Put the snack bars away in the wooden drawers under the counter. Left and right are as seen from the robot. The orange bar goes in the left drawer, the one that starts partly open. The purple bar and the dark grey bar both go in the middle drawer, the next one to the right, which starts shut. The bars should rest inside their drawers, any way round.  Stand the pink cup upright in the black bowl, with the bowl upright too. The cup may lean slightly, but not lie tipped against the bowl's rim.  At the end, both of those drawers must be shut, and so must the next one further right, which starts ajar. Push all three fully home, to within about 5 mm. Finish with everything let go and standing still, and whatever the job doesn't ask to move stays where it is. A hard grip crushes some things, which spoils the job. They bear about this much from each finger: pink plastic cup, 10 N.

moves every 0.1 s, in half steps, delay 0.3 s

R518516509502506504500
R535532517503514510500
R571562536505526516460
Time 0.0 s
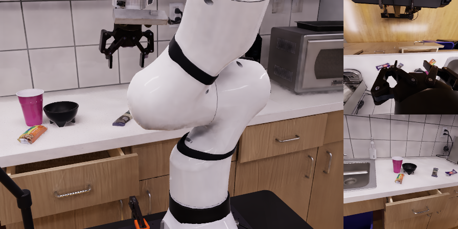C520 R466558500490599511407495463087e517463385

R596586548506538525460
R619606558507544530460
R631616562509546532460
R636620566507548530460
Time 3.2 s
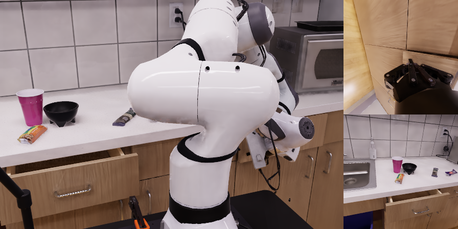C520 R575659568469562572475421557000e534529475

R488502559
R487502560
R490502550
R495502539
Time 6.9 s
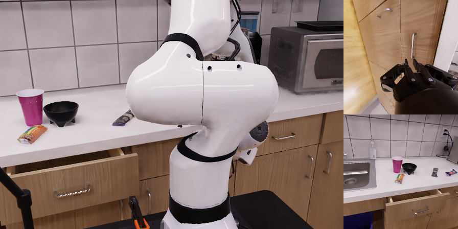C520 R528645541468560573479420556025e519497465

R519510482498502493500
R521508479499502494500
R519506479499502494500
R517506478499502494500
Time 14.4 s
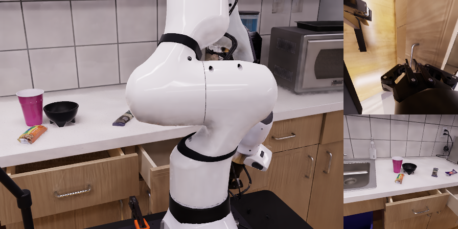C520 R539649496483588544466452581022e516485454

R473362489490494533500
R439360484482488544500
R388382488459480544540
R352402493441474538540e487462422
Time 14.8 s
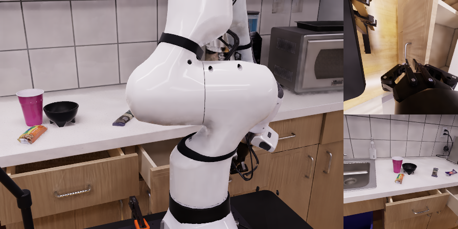C520 R540636496475589537466456583022e518476443

R351418517428472513540
R362432543421468488531
R393440594434472465521
R420442638448478450511
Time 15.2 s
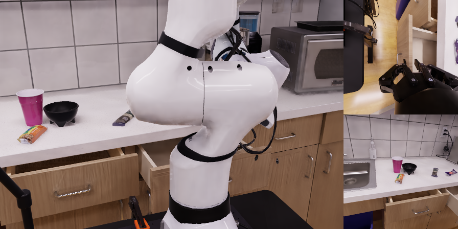C520 R525619497454587516464465586045e517468429

R444450666470484447500
R462462672482490451500
R472472669491494458500
R473474668498496463500
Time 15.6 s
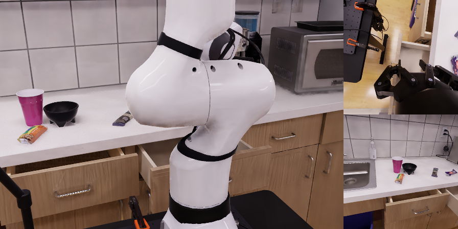C520 R509608511468594491449491585066e512468429

R463472668504496468500
R453468668507496470500
R450492655509496474500
R449520642509498479500
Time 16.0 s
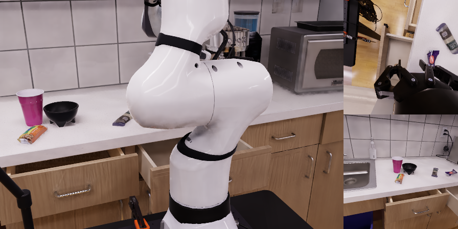C520 R500598540488599493444499583066e504474440

R472560597503500482500
R492588560498500486500
R510578533495502486500
R515554519494502491500
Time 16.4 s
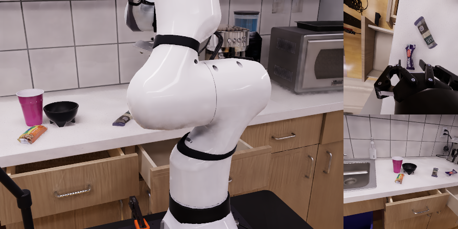C520 R490595561495600502442495581066e498482449

R513528512496502492500
R514512508496502495500
R514508505496504495500
R514510501496504495500
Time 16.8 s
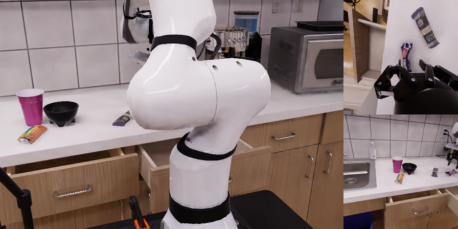C520 R489603565497600501441498581066e495487455

R513512500495502494500
R510512497495502494500
R505508496
R502504497
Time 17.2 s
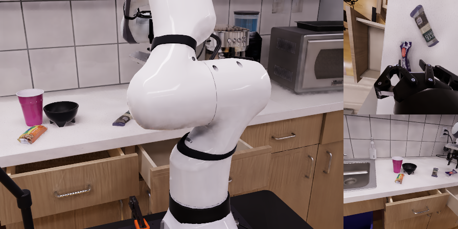C520 R490603565498600502442498581066e495488455

hold
R500496497
R500496497
hold
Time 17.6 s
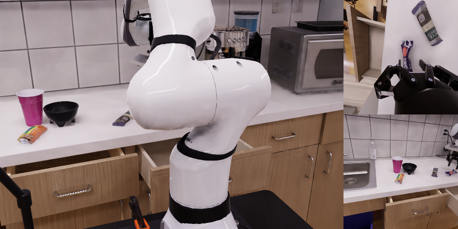C520 R491605565500600500443500582066e495489456

hold
hold
hold
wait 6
R505520496500494503500
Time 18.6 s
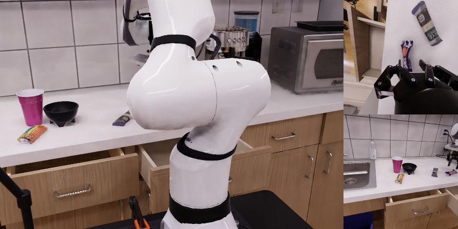C520 R491605565501600499442501582066e495490457

R510540497500488503500
R510560500500486503500
R508572506502488501500
R503572510503492502500
R498566513505494504500
R495552514505496506500
R493538515505496506500
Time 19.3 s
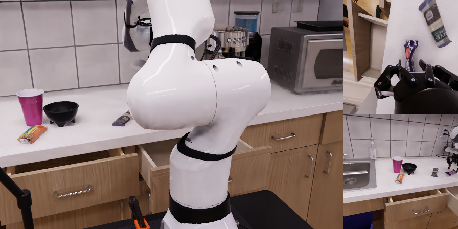C520 R493612563502600497439504579066e494492458

R493524515505496506460
R493514515507496508460
R491510516507496508460
R492510514506496509460
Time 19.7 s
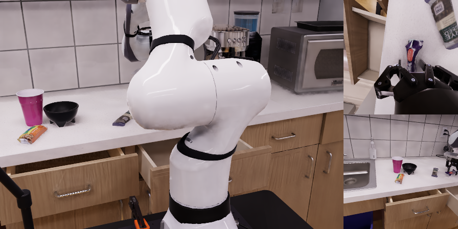C520 R493618563503600497439504579064e493494460

R493484512504498508460
R493458512504498508466
R502428487504494508467
R511400458502490507467
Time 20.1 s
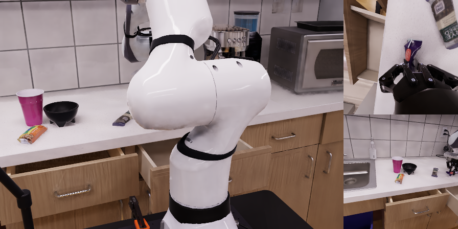C520 R493618564503600498438503579033e494494460

R533422397501484506490
R553450342498478503490
R564482300499472502490
R566498284502466501490
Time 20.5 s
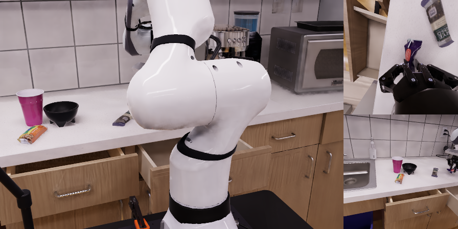C520 R494609563501600500436500577033e496488455

R556526294503460502490
R547544310503454502490
R529560366504464501490
R517568418504476501490
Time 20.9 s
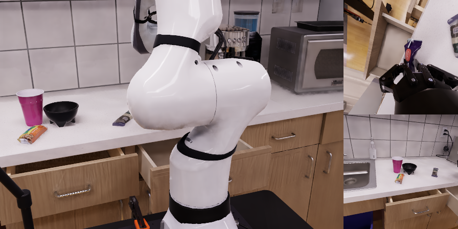C520 R503608540501600498427502569033e500477444

R509546464504486501490
R502524491506492502490
R500508507506496502490
R500502510506498502490
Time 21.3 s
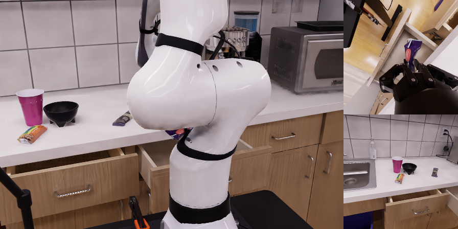C520 R508618520501600497417502556033e504472436

R500500510
R501500508
R501502506
hold
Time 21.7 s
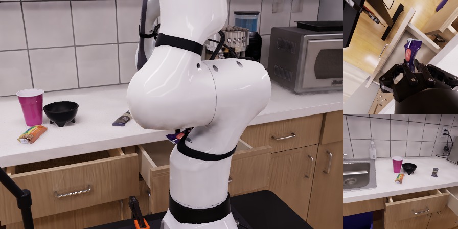C520 R508620519501600498416502555033e504472437

hold
hold
hold
hold
